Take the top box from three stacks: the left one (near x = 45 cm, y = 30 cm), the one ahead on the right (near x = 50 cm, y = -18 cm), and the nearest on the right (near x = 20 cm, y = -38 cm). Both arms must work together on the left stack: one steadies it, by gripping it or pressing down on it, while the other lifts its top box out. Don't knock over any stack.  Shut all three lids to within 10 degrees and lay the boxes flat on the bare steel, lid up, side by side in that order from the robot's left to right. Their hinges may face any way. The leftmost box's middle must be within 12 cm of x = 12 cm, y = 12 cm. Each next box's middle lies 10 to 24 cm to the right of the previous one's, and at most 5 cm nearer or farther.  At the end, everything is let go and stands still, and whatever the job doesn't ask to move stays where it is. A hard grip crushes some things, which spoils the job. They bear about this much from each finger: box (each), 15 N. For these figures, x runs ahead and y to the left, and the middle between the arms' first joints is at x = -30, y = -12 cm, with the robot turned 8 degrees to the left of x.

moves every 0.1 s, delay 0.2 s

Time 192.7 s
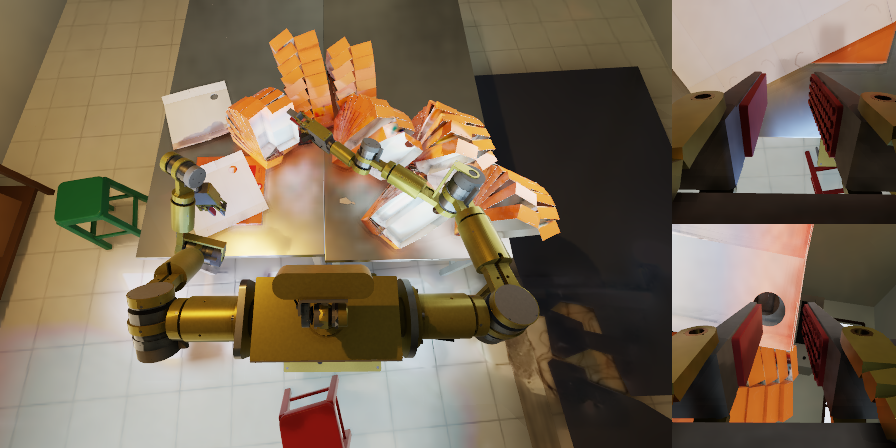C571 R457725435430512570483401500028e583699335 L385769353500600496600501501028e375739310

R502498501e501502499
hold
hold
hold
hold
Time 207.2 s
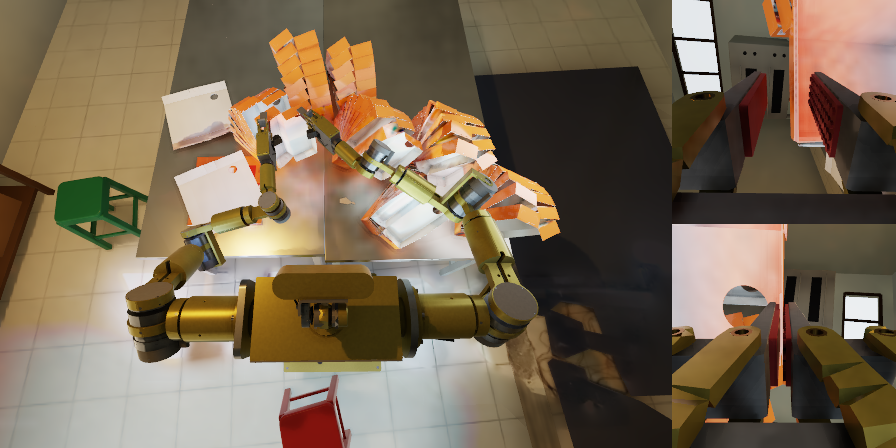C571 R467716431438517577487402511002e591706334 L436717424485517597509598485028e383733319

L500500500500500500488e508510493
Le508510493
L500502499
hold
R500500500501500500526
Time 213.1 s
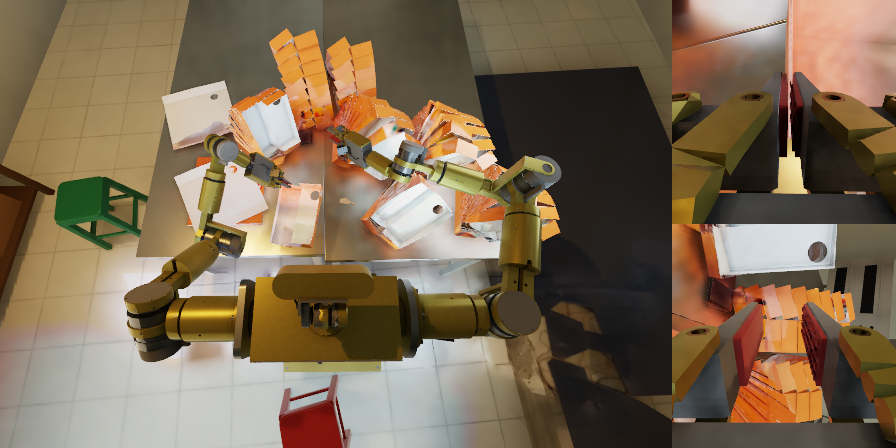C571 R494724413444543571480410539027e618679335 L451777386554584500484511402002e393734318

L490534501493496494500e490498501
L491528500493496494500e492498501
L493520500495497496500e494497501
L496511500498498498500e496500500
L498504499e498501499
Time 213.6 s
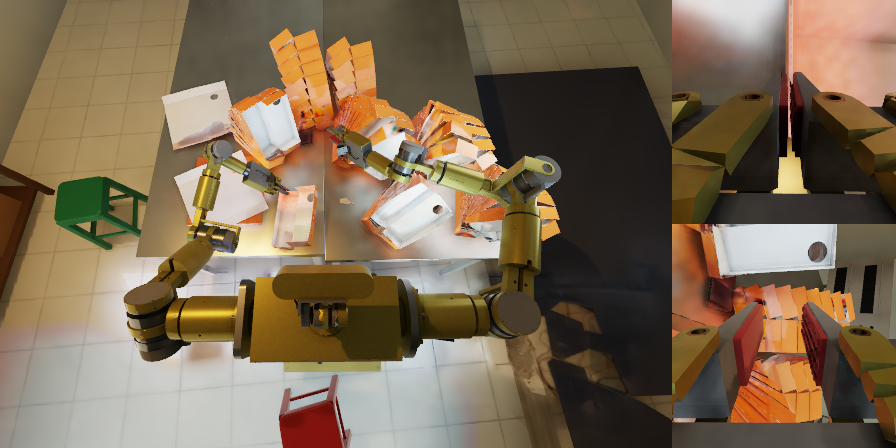C571 R494724413444543571480410539027e618679335 L446795387564577492490498401002e388732319

hold
hold
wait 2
R499510497497501500500e498504501
R497538489487503502500e494513501
R495570474475505504500e490525502
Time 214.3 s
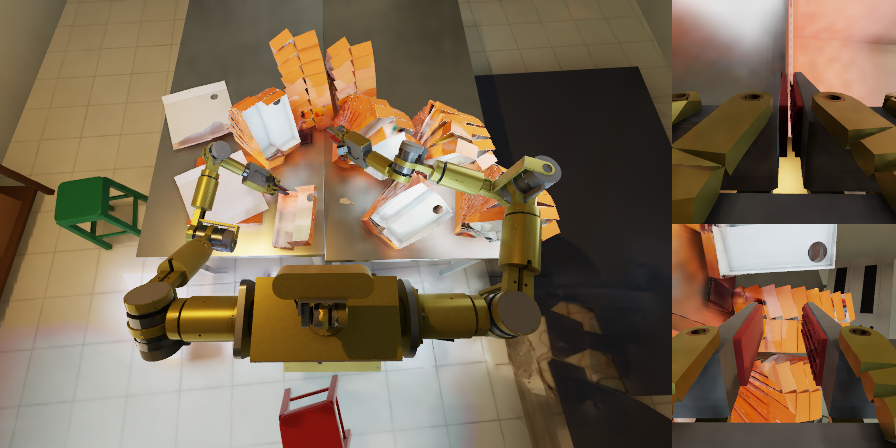C571 R494724413444543571481410539027e618681335 L446797388565575492492497400002e387732319

R492594457466507505500e486536500
R487603439460508506500e483543498
R484597424458509505500e481544495
R482583417459509505500e482543492
R482566419463507505500e484539490
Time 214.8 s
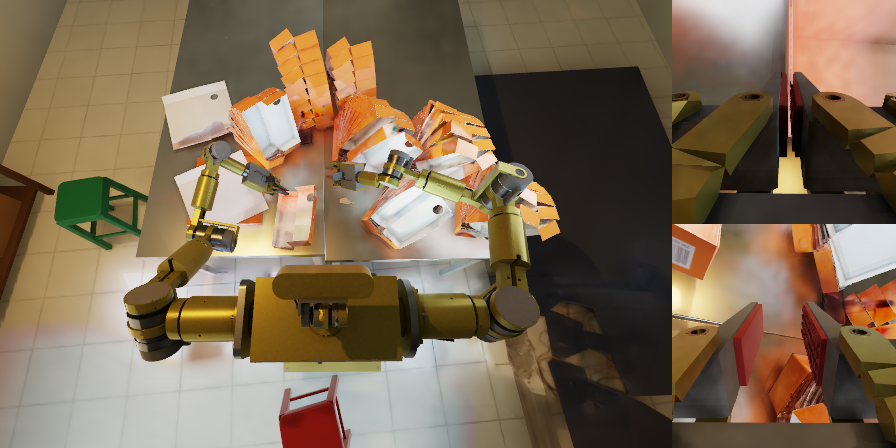C571 R491768391447573543494446584027e612695335 L446797388565575492492497400002e387732319

R485545434471505503500e488530491
R490524460483504502500e492518494
R496508485494502501500e497507498
R500502497
hold
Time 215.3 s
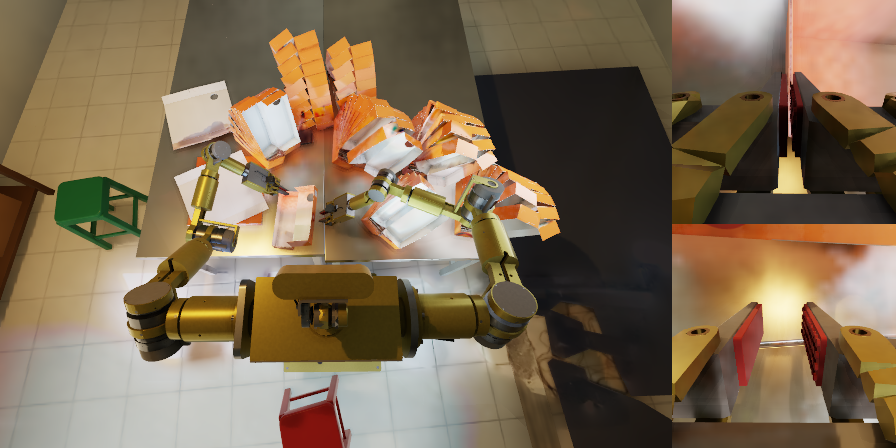C571 R484795358445583507506495600027e605712331 L446797388565575492492497400002e387732319

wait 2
R495496501500499500500
R491492501500498499500
R489490500500498499500
R493494500
R494494500500498500500
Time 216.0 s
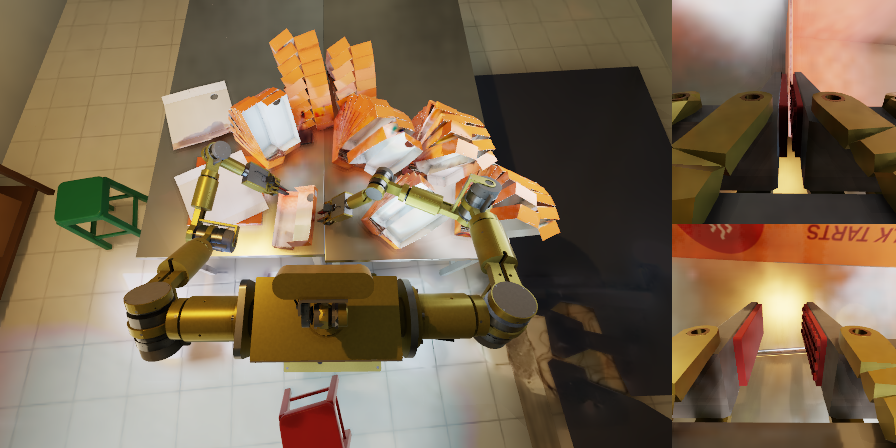C571 R481793358446584506505496600027e602711332 L446797388565575492492497400002e387732319

R491491500
R489489500500498500500
R493493499
R493494500500499501500
R490492500500499502500
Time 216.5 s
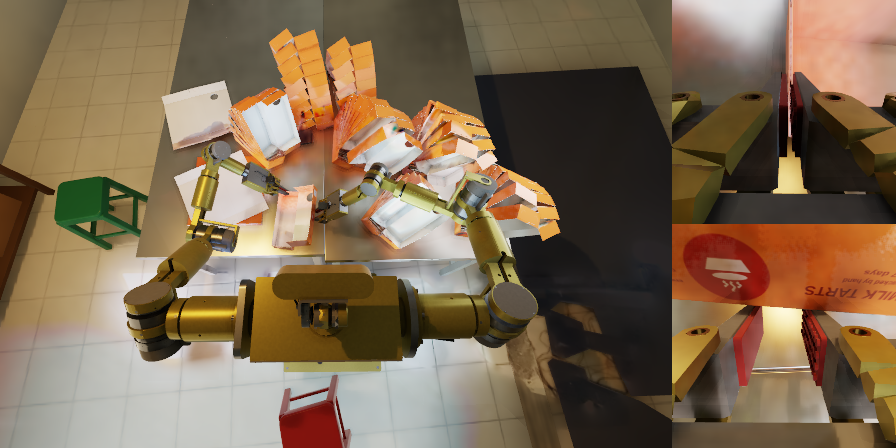C571 R477789358446584504501496600027e598709333 L446797388565575492492497400002e387732319

R489491499500500502500
R489491499499500502500
R489491499499499502500
R491494500
R492494499500500502500
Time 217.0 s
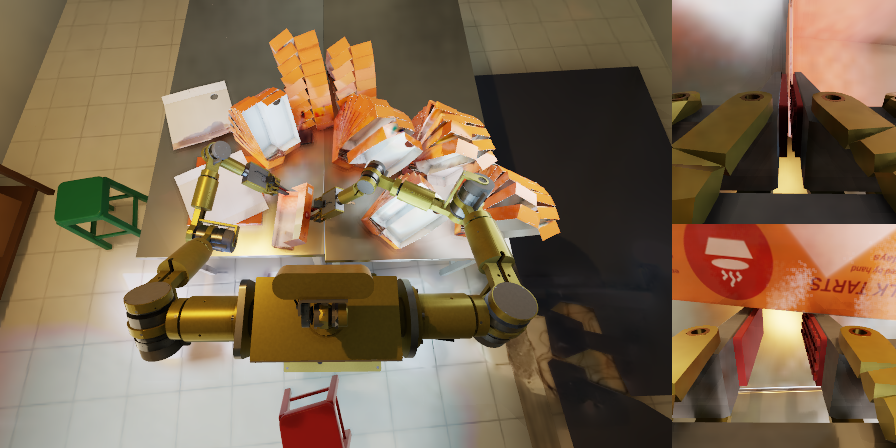C571 R473785357443582503501497600027e595708333 L446797388565575492492497400002e387732319

R490491499500499503500
R490491499
R489491499500500502500
R489491498
R492494498500499501500
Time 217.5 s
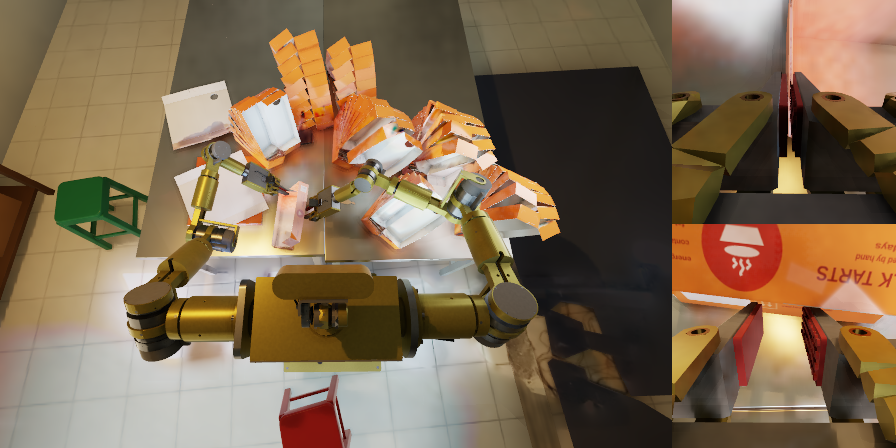C571 R468781357440580502499497600027e592708333 L445797387565575492492497400002e387732319

R492493499500499502500
R491491499500500502500
R490490498500500502500
R489491499499499503500
R489491499
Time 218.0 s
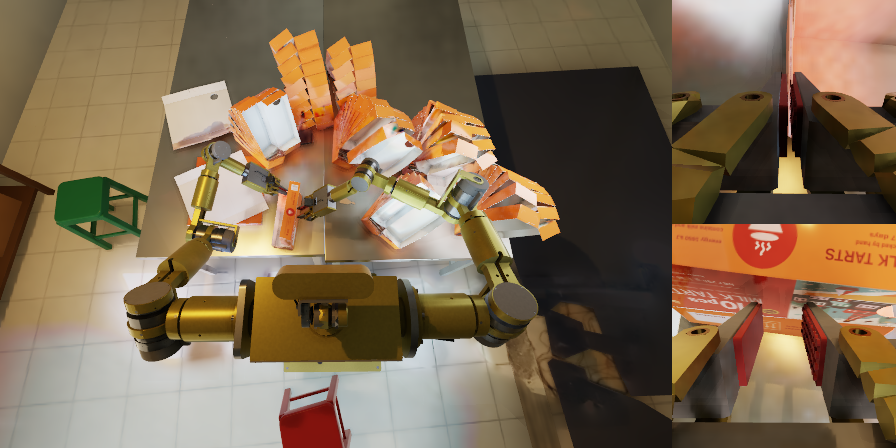C571 R462776356438578501499498600027e590707333 L445797387565575492492497400002e387732319

R492493499
R492493498500499502500
R491491498
R490491497500500502500
R490491498500500503500
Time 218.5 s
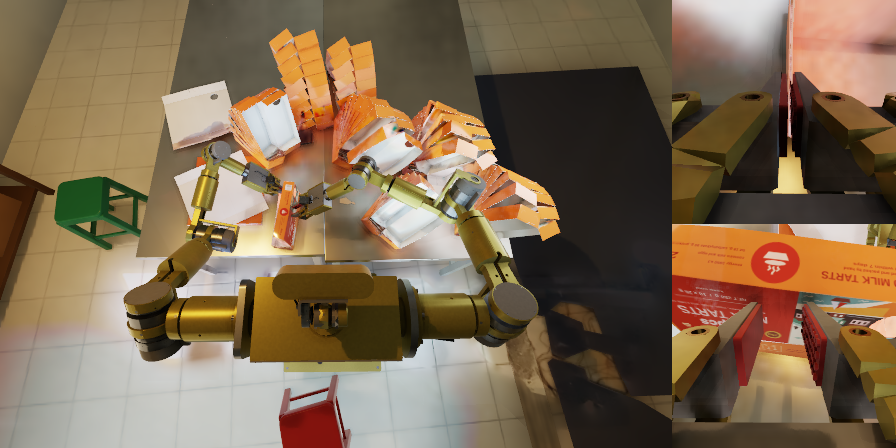C571 R457771355435576500498498600027e587707333 L445797387565575492492497400002e387732319

R491491499
R493493498500499501500
R496497499
hold
hold
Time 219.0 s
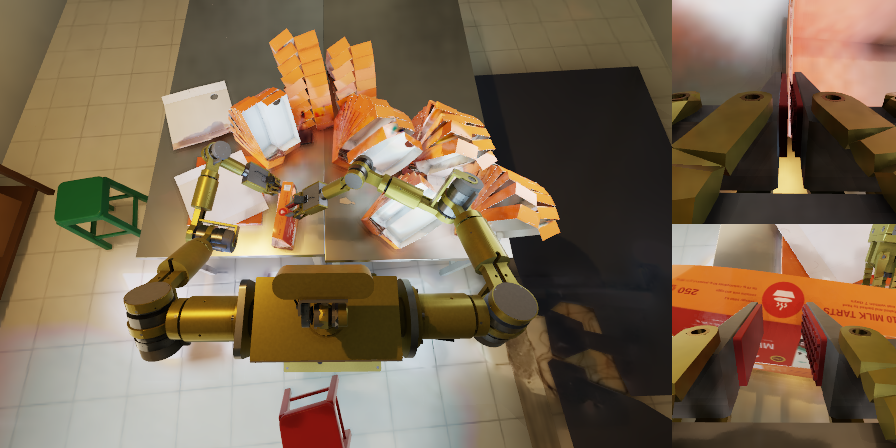C571 R452767354432573499497499600027e585706333 L445797387565575492492497400002e387732319

hold
L500500500500500500526
L500500500500500500526
L500500500500500500519
hold
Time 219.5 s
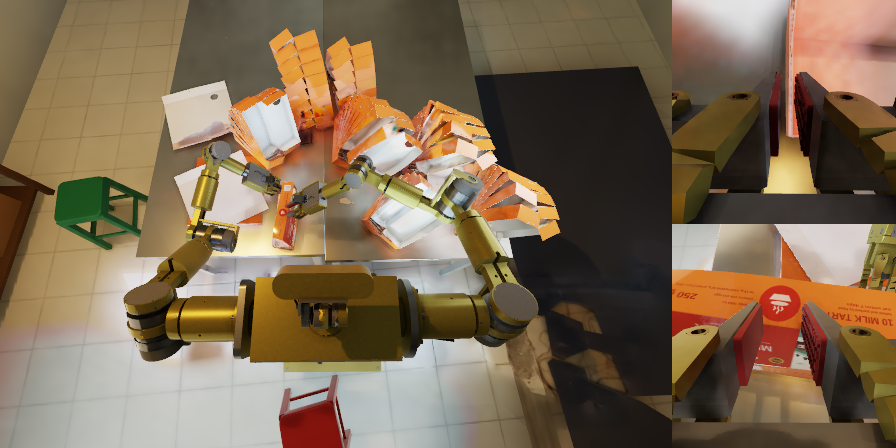C571 R452767355432573499497498600027e584706333 L445797387565575492492497400009e387732319

hold
hold
L490482504501500503500e493494504
L469444507502502509500e477479513
L455422503504504515500e466467518
L462440499505504514500e472472513
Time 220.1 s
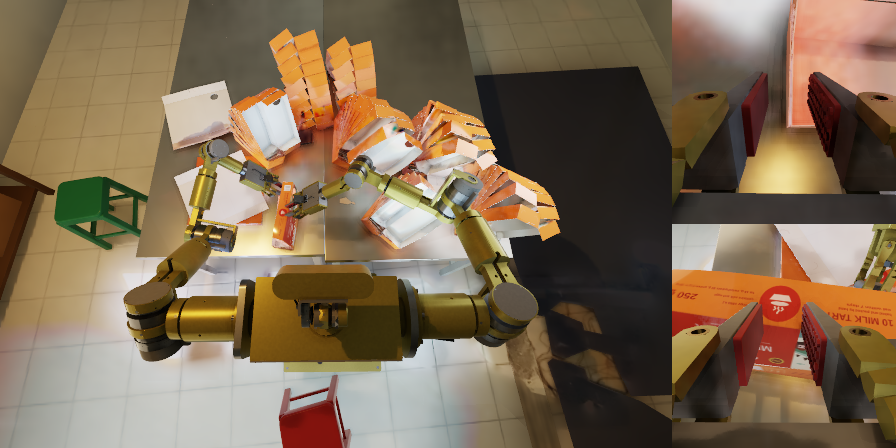C571 R452767355432573499497498600027e584706333 L442790388562578493492497400026e384731320

L481474500503502506500e488487505
L497495501
L500500500
hold
hold
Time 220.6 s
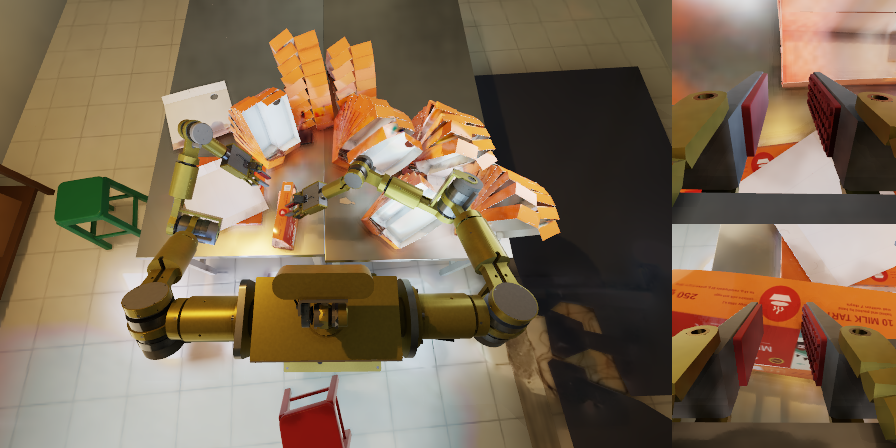C571 R452767355432573499497498600027e584707333 L430771388550586494488499401026e375721324

R491506499500500501500e494502498
R472519500500501503500e478504495
R460528501501502504500e468505491
R470524500502502502500e474504492
R488511499e488502496
R497501498
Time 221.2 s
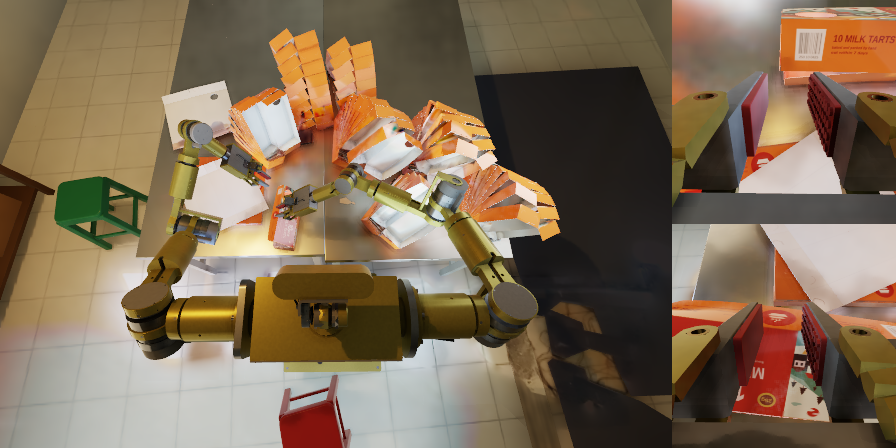C571 R442773356429570501499497600027e576708331 L430771388550586494488499401026e375721324

hold
hold
hold
R499514500e497506497
R497538499499502499500e491515491
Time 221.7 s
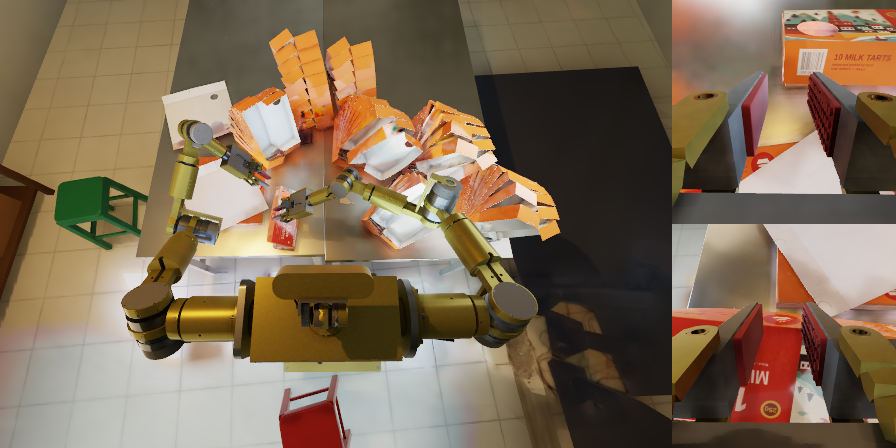C571 R438776355429570502499496600027e573709329 L430771388550586494488499401026e375721324

R498542499499503499500e490516490
R499520497e495508495
R500505498
hold
hold
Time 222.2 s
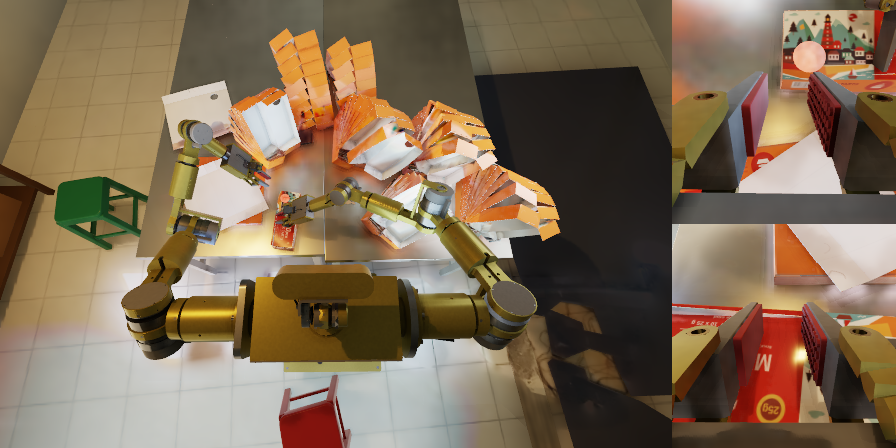C571 R438790355430571503502497600027e571713327 L430771388550586494488499401026e375721324

hold
R502498499502497499500e501496502
R509492495508490496500e505488507
R520485492515482492500e510478512
R533480490520474489500e515468516
R548478489524468485500e520457518
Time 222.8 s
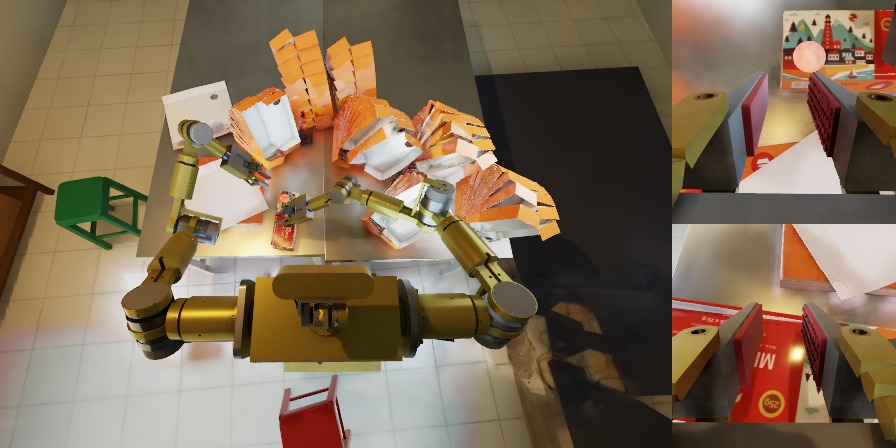C571 R440786353432573502491489599027e572709329 L430771388550586494488499401026e375721324

R566480492527464480500e523448517
R583481498529460476500e525441514
R598480504529459472500e527437509
R610477511527461469500e527435503
R617471515524464467500e527435496
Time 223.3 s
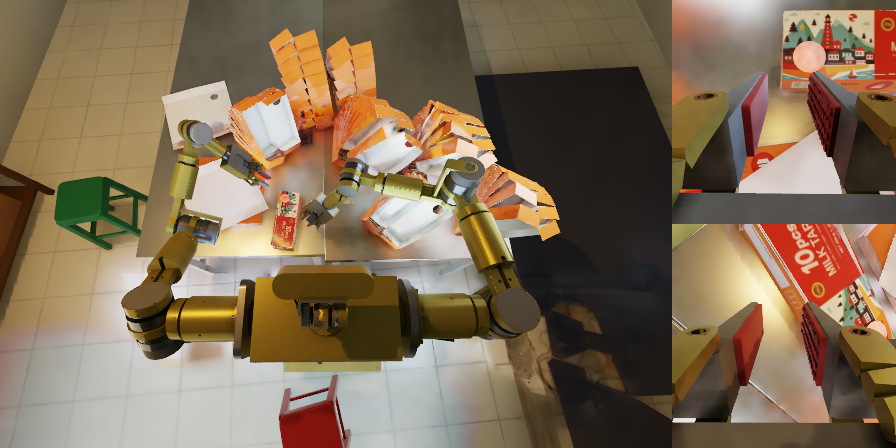C571 R475776348462592505423466554027e583684336 L430771388550586494488499401026e375721324

R620463522521468465500e526436490
R614458520517472465500e523442485
R600457517513478469500e521452483
R584458514510484474500e518460483
R561466509507489480500e513471486
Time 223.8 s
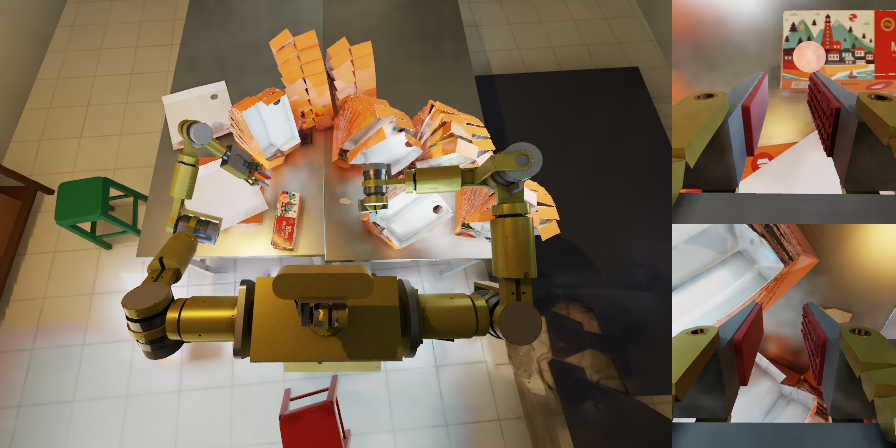C571 R538758356513593535402518488027e596652334 L430771388550586494488499401026e375721324

R535479505504494488500e507484491
R512492502501498496500e503494497
R501499501
hold
hold
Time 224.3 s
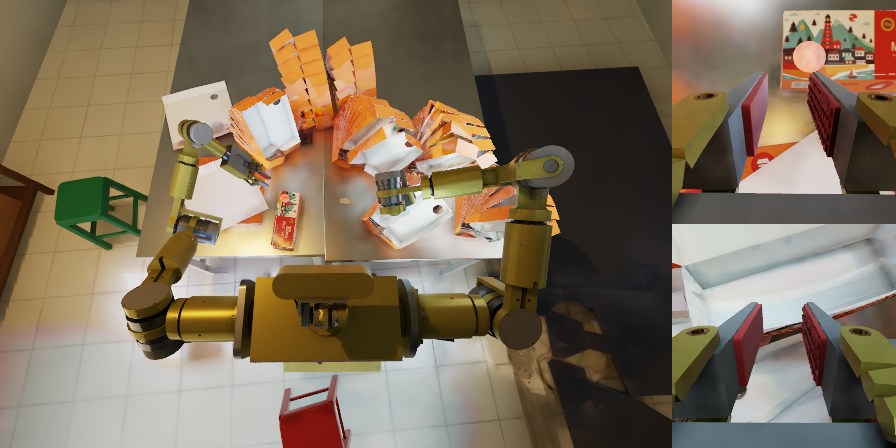C571 R561746360530584546413544477027e602640328 L430771388550586494488499401026e375721324

hold
R524498506502497493500e503500500
R565493516504492478500e508500499
R568490516504493476500e507501500
R532494507502497489500e503501500
R505500500
hold
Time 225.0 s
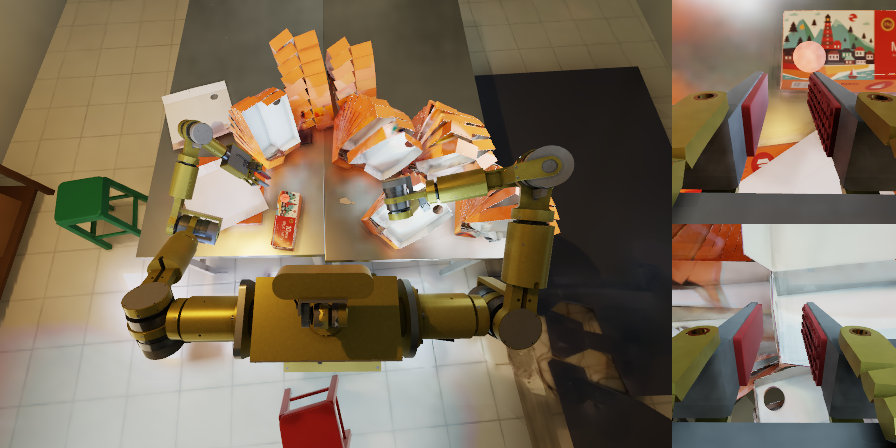C571 R582743366546571553429565474027e605641328 L430771388550586494488499401026e375721324

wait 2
R502508513500499498500e499509505
R509524535501497495500e499525513
R513527536501498494500e500528513
R507514515500499497500e499515506
R501504502
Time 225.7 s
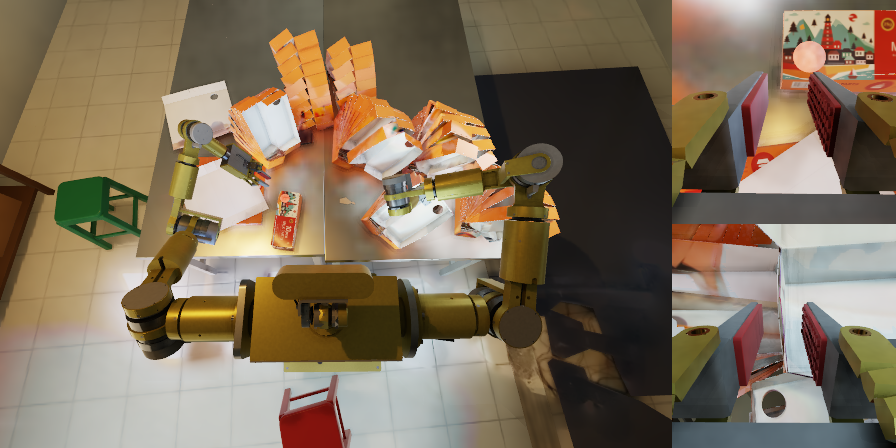C571 R585749375548568555434569472027e605645330 L430771388550586494488499401026e375721324

hold
hold
hold
R500500499500500500479
R500500499500500500479
R500500500500500500487
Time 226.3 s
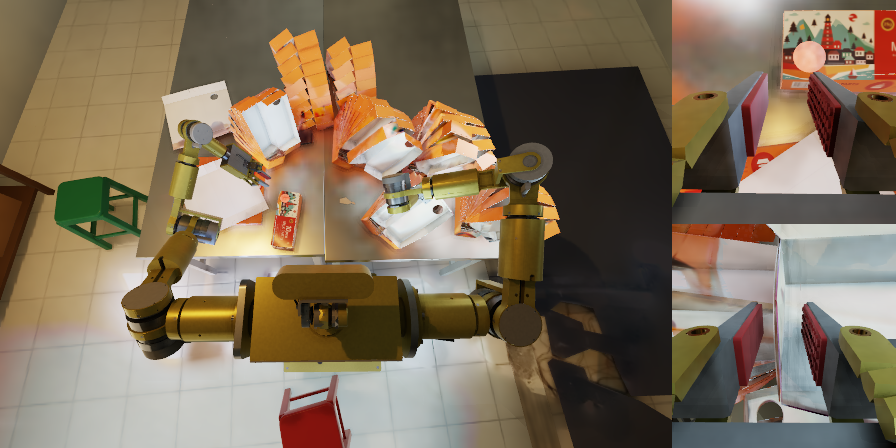C571 R586752377549567555435570471022e605649332 L430771388550586494488499401026e375721324

hold
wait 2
R501495495499502499500e501500500
R504482482497504499500e506497498
R508469469496506500500e514494495
R510461465496506499500e516493494
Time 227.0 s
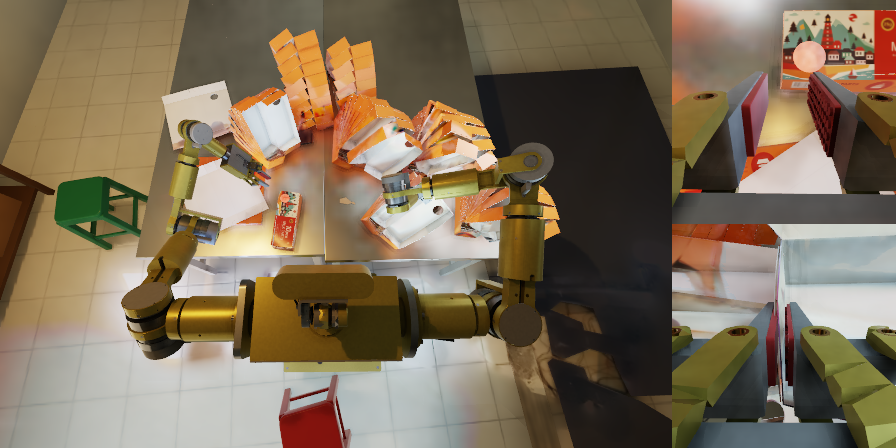C571 R586751376550567555435571471004e605649332 L430771388550586494488499401026e375721324

R510463470496505499500e514494494
R507474480498503499500e510496496
R502490493e504499498
hold
hold
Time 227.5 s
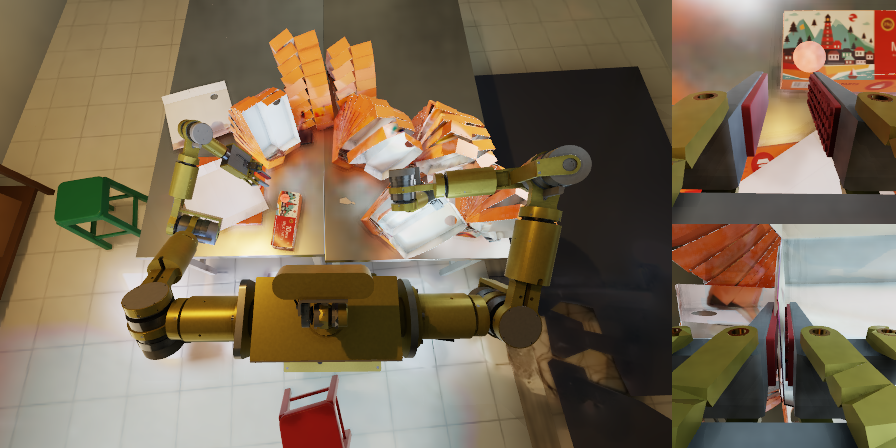C571 R591733361556570545434570473004e612646329 L430771388550586494488499401026e375721324

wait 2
R497503499500500501500e501502501
R490510497499500504500e500509504
R480519493498501508500e499518507
R469527488498503512500e497527511
R460533483497504515500e495536513
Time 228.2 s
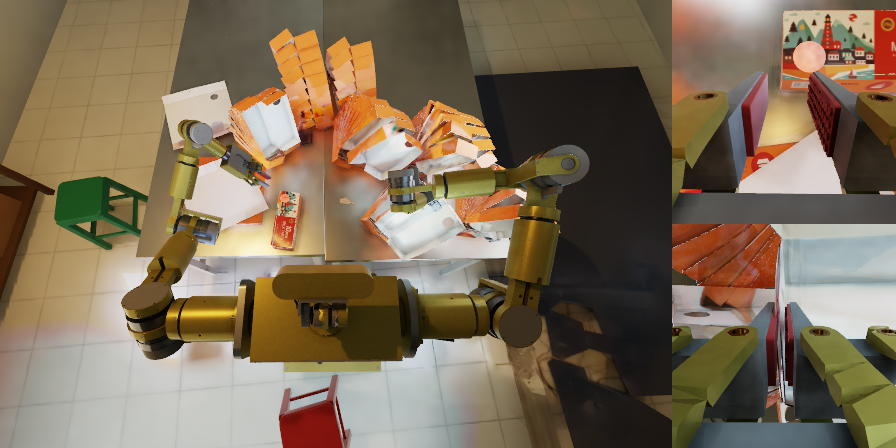C571 R588736359553572544431567473004e611649331 L430771388550586494488499401026e375721324

R453537477496505517500e494544513
R446539471494508520500e493552511
R442538466493511523500e494558508
R440537462491514524500e494563503
R438533460489518524500e492567498
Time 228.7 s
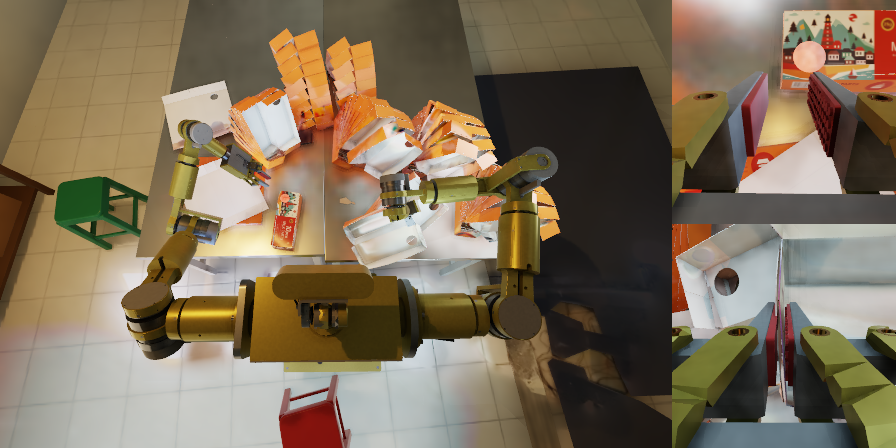C571 R567752350535587535413544478004e609668336 L430771388550586494488499401026e375721324

R439527458487521524500e492569492
R442520460486524524500e493568485
R445515465484528523500e493568479
R450512469482530520500e492566473
R456509473481532518500e491562467
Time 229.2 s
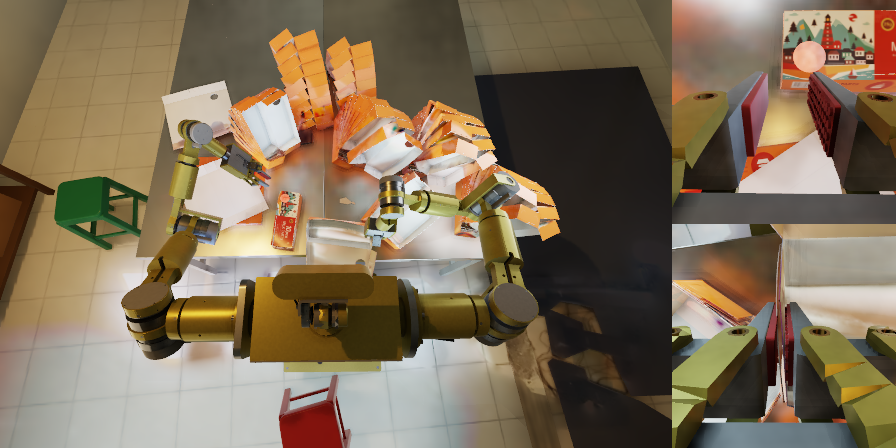C571 R531768327495600508402493516004e605707332 L430771388550586494488499401026e375721324

R465508479480533515500e493557463
R472509485480533512500e494551460
R479510490480532509500e494545459
R486512492480530507500e495539458
R492514494481528505500e496533459
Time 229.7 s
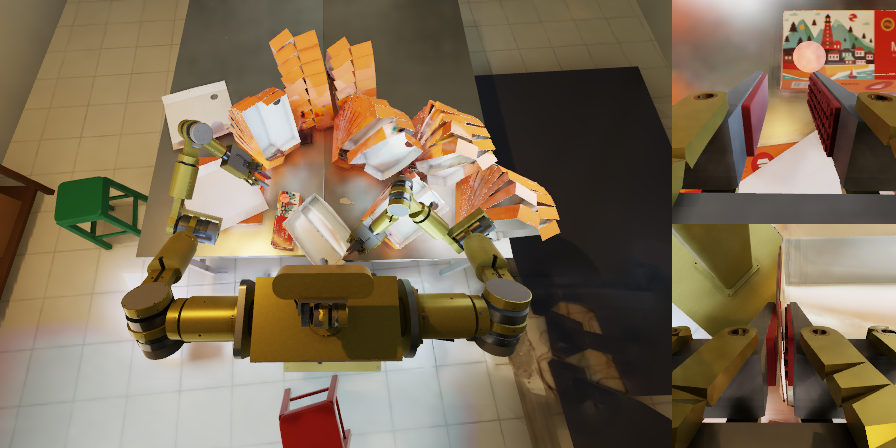C571 R511774316464592487436485575004e601737314 L430771388550586494488499401026e375721324

R496514496483525503500e497527462
R499515495485522502500e498521466
R501513497488517501500e499516472
R503510497491512500500e498510480
R502506498495507500500e499506488
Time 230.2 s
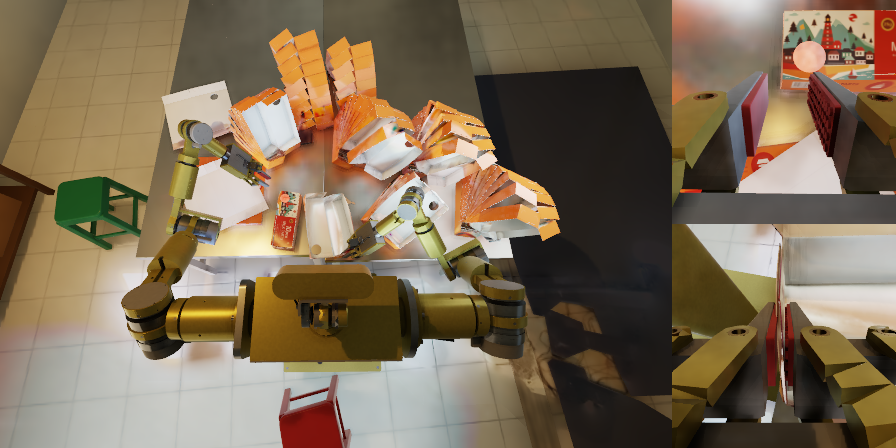C571 R508780313449584480479510597004e599753295 L430771388550586494488499401026e375721324

R500502499e500502496
hold
hold
hold
hold
